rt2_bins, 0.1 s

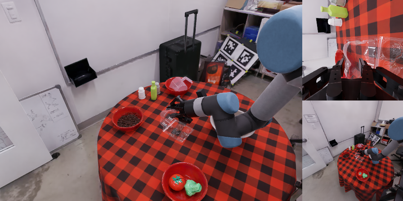R 723 17 125, 81 15 -57, -56 -10 -82, 30. Camera 266 503 712, 61 -49 -62, -65 -76 -4

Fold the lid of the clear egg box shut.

0 120 127 128 127 134 128 129
